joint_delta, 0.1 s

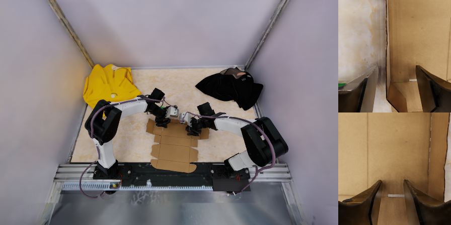R joints 26 87 36 -13 -36 -49, 225 -108 21, 6 69 -72, 99 -11 -2, 33. L joints -34 111 70 -29 35 56, 285 20 24, -12 -63 -77, -99 13 4, 55. Camera -111 -19 855, 49 3 -87, 0 -100 -3

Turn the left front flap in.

R497511479489526510499 L547450458477521553501
